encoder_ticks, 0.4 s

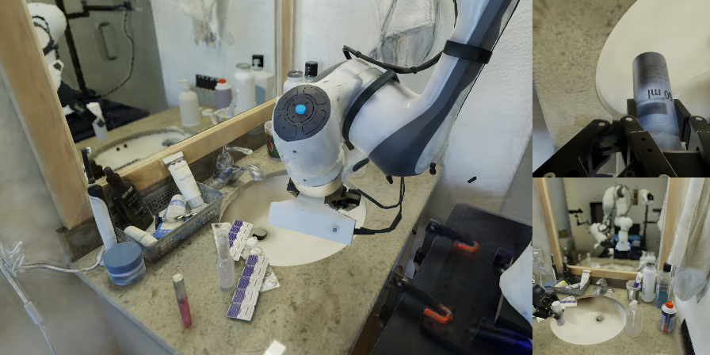R joints 39 8 -13 -150 -56 135 147, 384 61 104, 16 -58 -80, 96 27 0, 36. Camera 127 571 511, 54 -66 -52, -78 -63 -1
2487,2140,1897,340,1414,3586,3716,36

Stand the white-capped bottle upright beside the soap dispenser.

2419,2084,1827,290,1382,3616,3700,0
